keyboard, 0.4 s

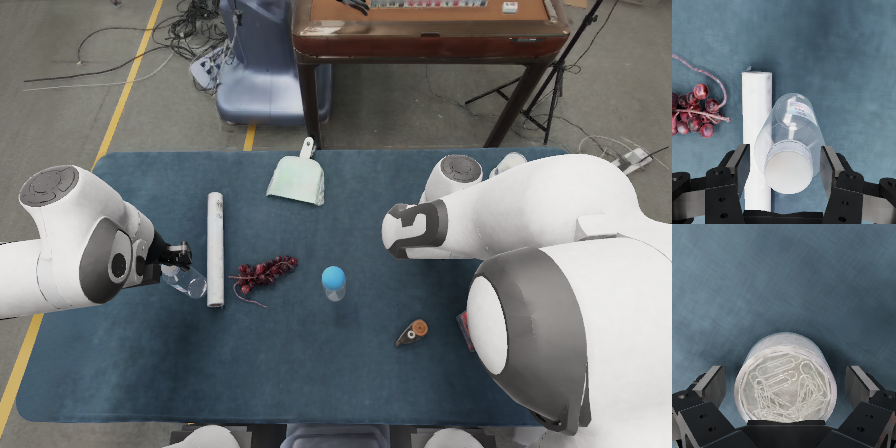R 195 849 347, -1 100 -1, 58 0 -82, 81. L -361 694 233, 1 100 1, -99 1 -15, 48. Camera 870, -3 90 43, 100 3 0

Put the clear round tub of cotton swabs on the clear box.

R> x60 L> r1 z22
